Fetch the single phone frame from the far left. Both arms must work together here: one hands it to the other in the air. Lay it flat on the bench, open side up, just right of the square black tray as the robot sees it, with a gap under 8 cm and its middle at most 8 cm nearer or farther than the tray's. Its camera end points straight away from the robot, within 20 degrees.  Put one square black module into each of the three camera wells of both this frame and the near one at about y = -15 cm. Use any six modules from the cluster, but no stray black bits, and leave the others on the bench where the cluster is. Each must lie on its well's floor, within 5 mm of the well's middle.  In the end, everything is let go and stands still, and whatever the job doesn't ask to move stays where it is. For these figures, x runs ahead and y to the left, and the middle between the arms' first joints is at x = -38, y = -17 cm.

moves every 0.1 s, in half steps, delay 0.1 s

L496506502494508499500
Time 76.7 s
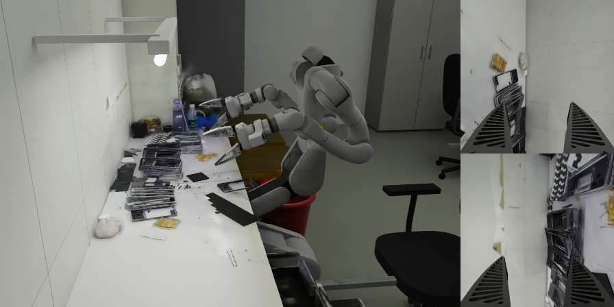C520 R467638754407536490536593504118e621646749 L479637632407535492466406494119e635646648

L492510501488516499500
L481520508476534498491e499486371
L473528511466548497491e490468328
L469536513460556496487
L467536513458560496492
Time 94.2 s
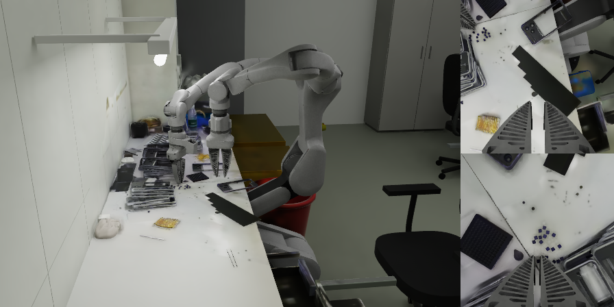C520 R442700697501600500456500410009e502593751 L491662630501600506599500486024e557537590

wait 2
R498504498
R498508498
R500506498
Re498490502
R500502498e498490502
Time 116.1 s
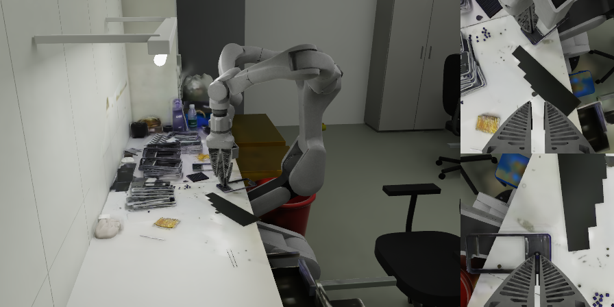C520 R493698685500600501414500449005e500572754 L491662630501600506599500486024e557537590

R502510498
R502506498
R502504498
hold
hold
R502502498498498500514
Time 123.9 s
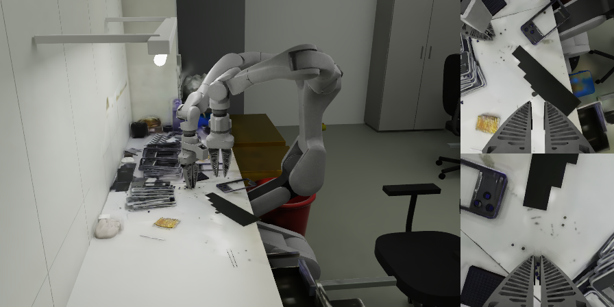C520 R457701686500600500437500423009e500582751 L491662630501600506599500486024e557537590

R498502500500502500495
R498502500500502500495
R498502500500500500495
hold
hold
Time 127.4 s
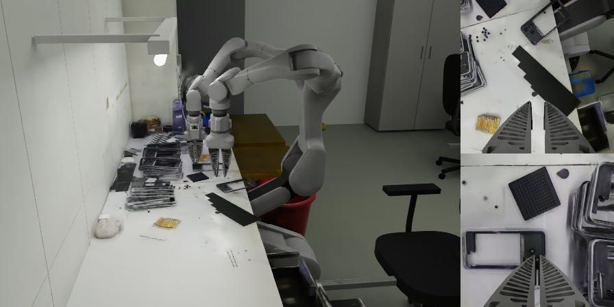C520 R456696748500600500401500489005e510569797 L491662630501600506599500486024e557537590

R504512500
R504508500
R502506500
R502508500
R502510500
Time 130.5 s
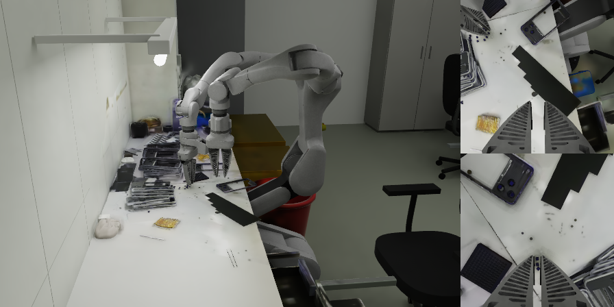C520 R455698689500600500457500410011e500581755 L491662630501600506599500486024e557537590

R502510504
R500502504
R500502504
R499502506
R499502506
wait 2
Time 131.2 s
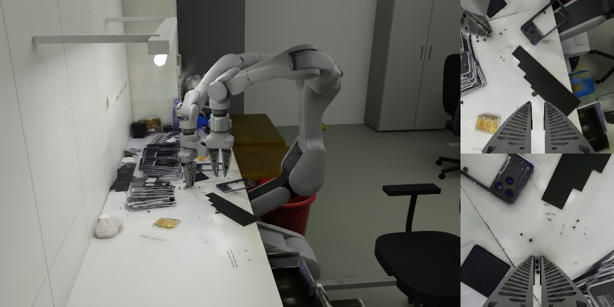C520 R455700688500600500457500410011e500583754 L491662630501600506599500486024e557537590

hold
R500504500
R502506500
R500506500
R500506500
R500506500
hold
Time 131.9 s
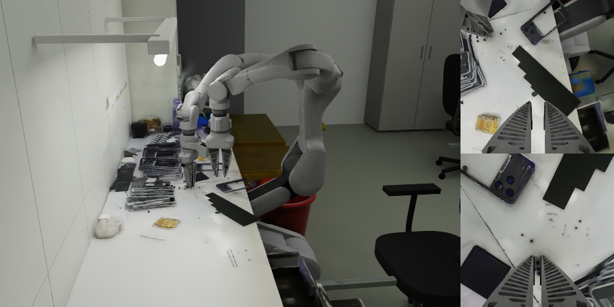C520 R456701689500600500458500409011e500584754 L491662630501600506599500486024e557537590

R498502500500502500495
R498502500500502500495
R500502500500500500495
R500502500500500500495
hold
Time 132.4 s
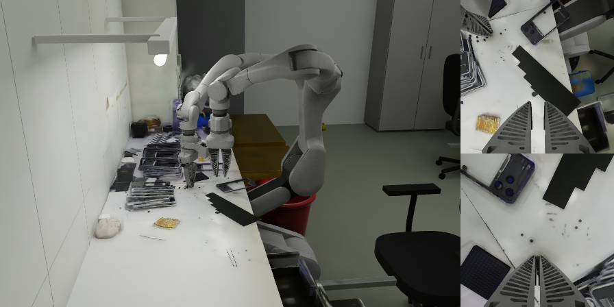C520 R456701689500600500457500410005e500584754 L491662630501600506599500486024e557537590

hold
R500502500500500500508
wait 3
R500484500
R500468500
R507444515498510500500
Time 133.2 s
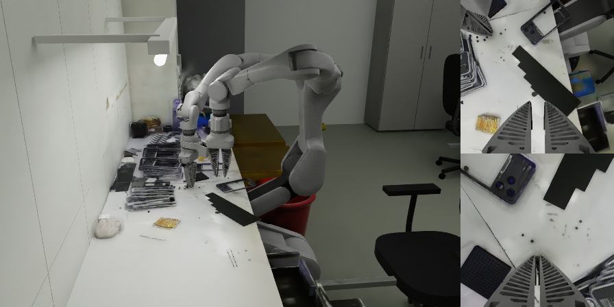C520 R456700689500600500458501409005e500582756 L491662630501600506599500486024e557537590

R515430530498518502500
R525444565500534502500
R539466590500548502500
R531482612500556502500
R520486617500556502500
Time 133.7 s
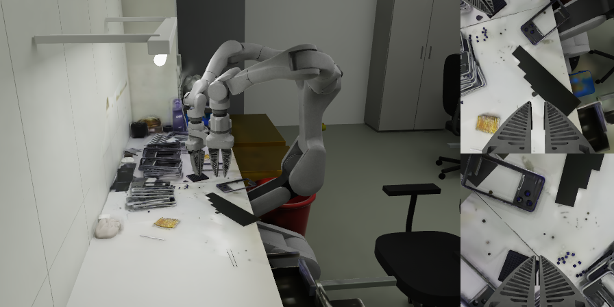C520 R464690703501600500435500424005e501569771 L491662630501600506599500486024e557537590

R501490623500558502500
R489494624500558500500
R481496625500560500500
R481498625500560502500
R485506611500552502500
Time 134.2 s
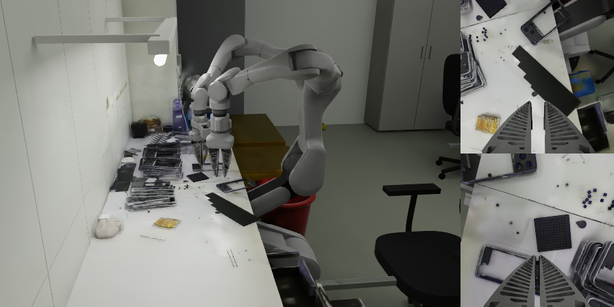C520 R464690734501600500406501465005e508565792 L491662630501600506599500486024e557537590

R486514595500544500500
R492524554500526500500
R496532522500510500500
R503522506
R502508502
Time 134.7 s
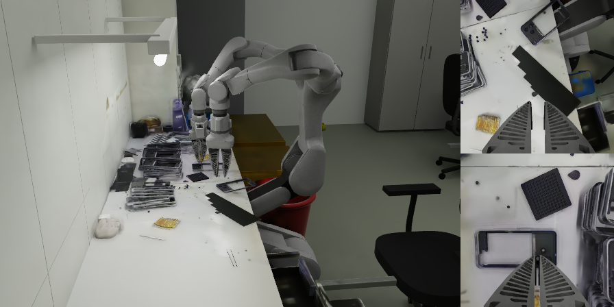C520 R462695749500600500401500489005e512569801 L491662630501600506599500486024e557537590

hold
hold
R498506500
R498510500
R498512500
R498508500
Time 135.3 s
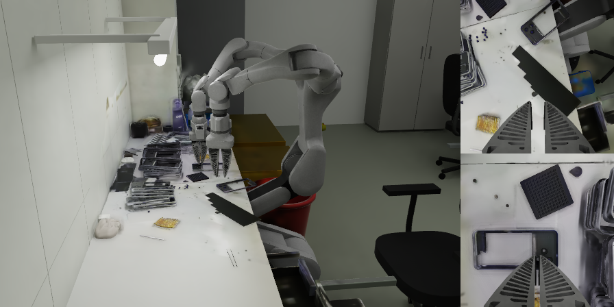C520 R462697750500600500401500489005e512570801 L491662630501600506599500486024e557537590

R498506498
R498508498
R498510498
R498506498
hold
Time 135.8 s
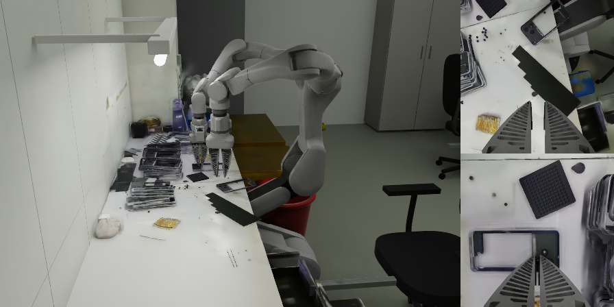C520 R462699750501600500401501489005e512571800 L491662630501600506599500486024e557537590

hold
hold
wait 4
R500500500500502500514
hold
R502494502
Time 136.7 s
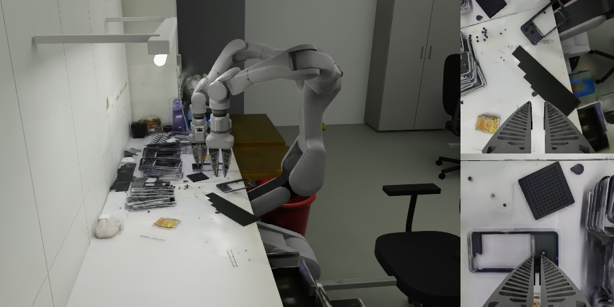C520 R462699749500600500401500489012e512571800 L491662630501600506599500486024e557537590

R502488502500500500495
R502474500500500500495
R502464500500500500495
R503460472
R506460442502498500500
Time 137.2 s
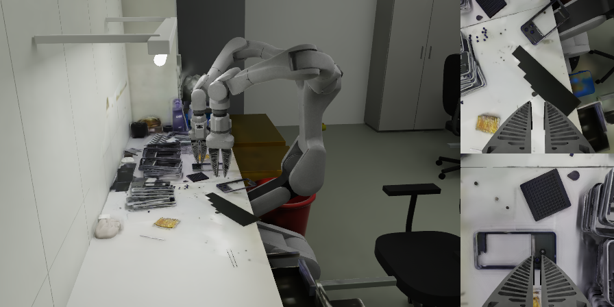C520 R462694748500600499401500489012e512569799 L491662630501600506599500486024e557537590

R510474406
R513488389502494500500
R516500385502494498500
R516502385502494498500
R503504388502494498500
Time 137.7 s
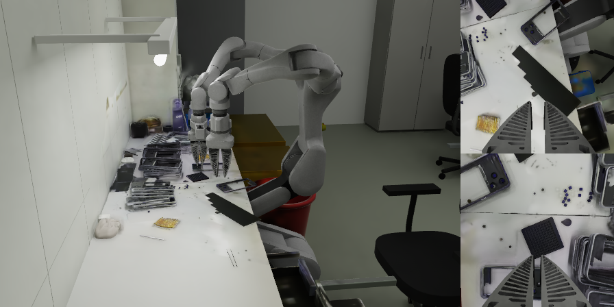C520 R463688722499600499401499485011e504568784 L491662630501600506599500486024e557537590

R493504393502494498500
R468506404500494498500e486536406
R449508412500494500500e492542405
R427514424500494500500
R417516427500494500500
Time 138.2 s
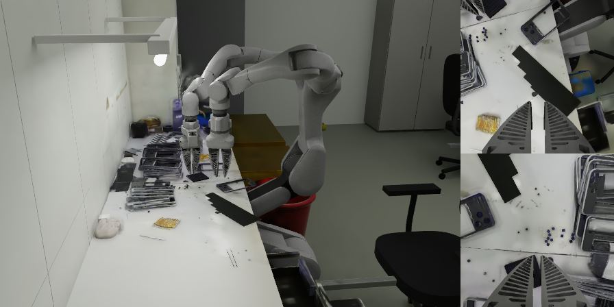C520 R454689698500600500402499481011e500576760 L491662630501600506599500486024e557537590

R435538449
R463560464
R490558483
R505546492
R506524501
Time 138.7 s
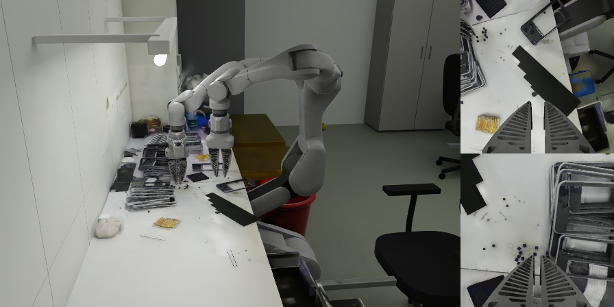C520 R442698688499600499402499479011e503591742 L491662630501600506599500486024e557537590

R502508502
hold
hold
R502502504
R502502504
hold
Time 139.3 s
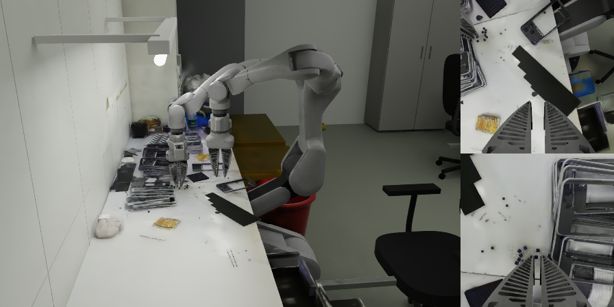C520 R442700688500600499402499479011e504593741 L491662630501600506599500486024e557537590

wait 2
R500502500
R502504500500498500500
R502506500
R502508500
R500506500
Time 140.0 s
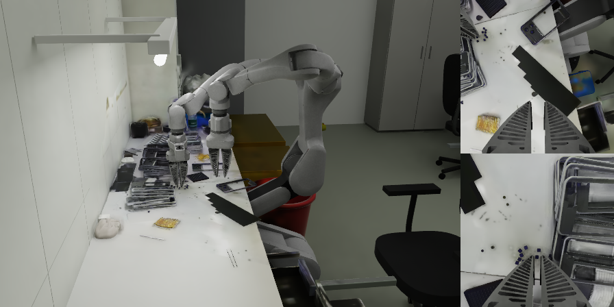C520 R443700689500600500402500478011e504593741 L491662630501600506599500486024e557537590

R500504500
R500502498500500498495
R502502498500500498495
R502502498500500500495
R502502498
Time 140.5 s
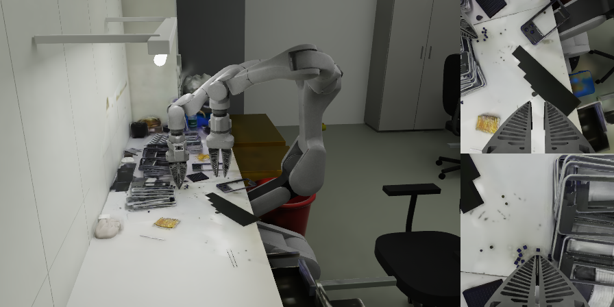C520 R442701689500600500402500478002e505594740 L491662630501600506599500486024e557537590

hold
hold
hold
R502502500500500498508
hold
hold
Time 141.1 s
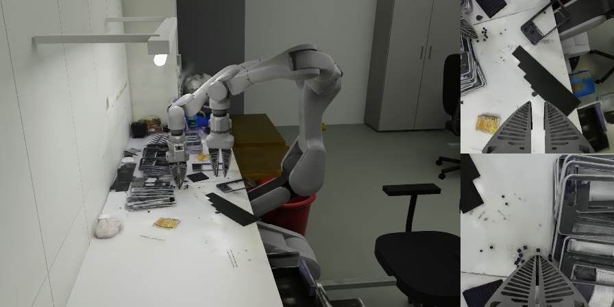C520 R442701689500600500402500478001e505594740 L491662630501600506599500486024e557537590

hold
hold
R502500498500500500514
R502500500500500500508
R502500500500500500505
R500500500
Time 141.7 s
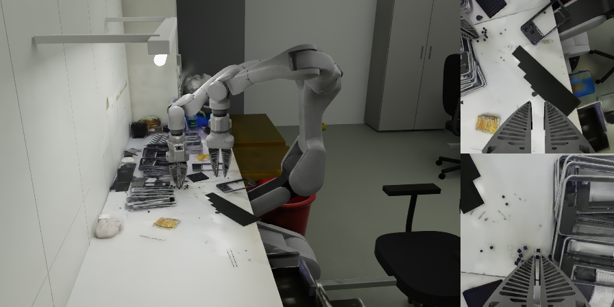C520 R442701689500600500402500478008e505595740 L491662630501600506599500486024e557537590

hold
hold
hold
hold
R500500500500500500505
R500500500500500500505
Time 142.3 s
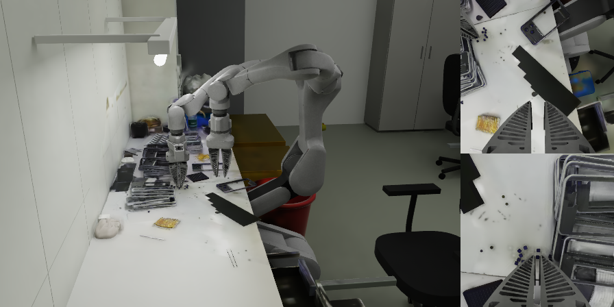C520 R442701689500600500402500478008e505595740 L491662630501600506599500486024e557537590

hold
hold
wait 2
R504498500
R506496501
R504500500
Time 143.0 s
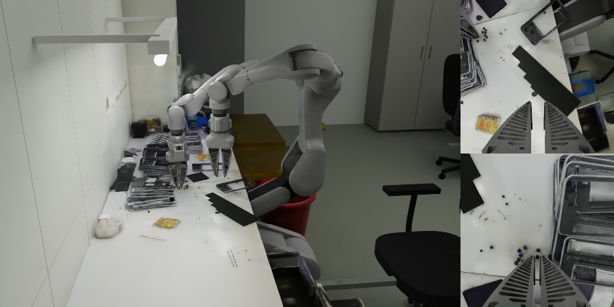C520 R443701689500600500402500478010e505594740 L491662630501600506599500486024e557537590

R500502500
R500502498500502500496
hold
R500502500500500500495
R500502500500500502495
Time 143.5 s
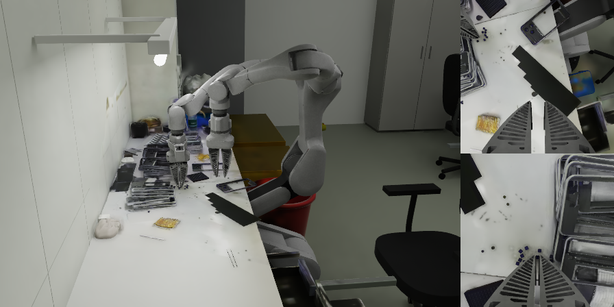C520 R443701689500600500402500478005e504594740 L491662630501600506599500486024e557537590

hold
hold
R500502500500500500508
hold
hold
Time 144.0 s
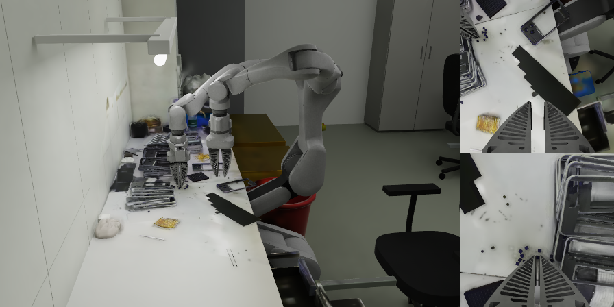C520 R443701689500600500402500478005e504593741 L491662630501600506599500486024e557537590

hold
hold
R500486500
R500470500
R509446509
R518432518
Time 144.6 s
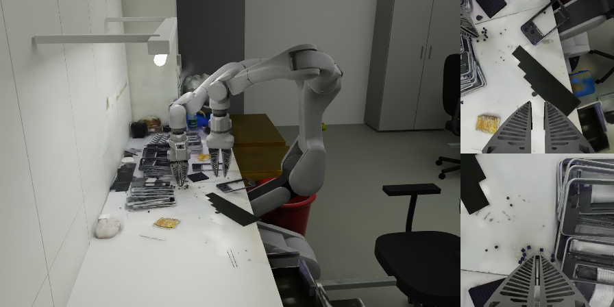C520 R445698689501600500402501478005e503590744 L491662630501600506599500486024e557537590

R542444543500504502500
R566462559500506502500
R570476578500506502500
R562484585500506502500
R539488594500506502500
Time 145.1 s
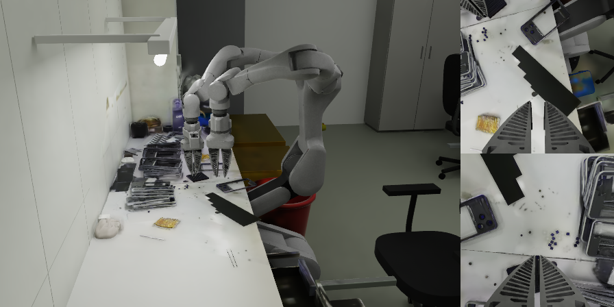C520 R460690701501600500402501481005e500575764 L491662630501600506599500486024e557537590

R520490601500506502500
R496494614500508502500
R480496617500506502500
R472496616500506502500
R474494614498506502500
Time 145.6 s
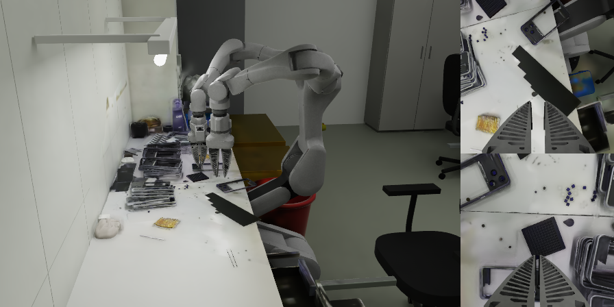C520 R463690728501600501401501485005e505570786 L491662630501600506599500486024e557537590

R476504596
R478512576498504502500
R488520541
R490526517
R496518504
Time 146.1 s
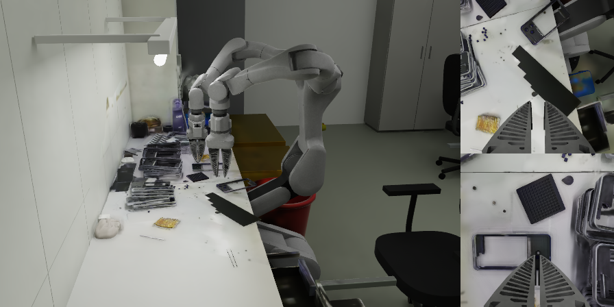C520 R459694747500600500401500489005e511570799 L491662630501600506599500486024e557537590

R496508504
R494500501
R494500499
R496500500
R496500500
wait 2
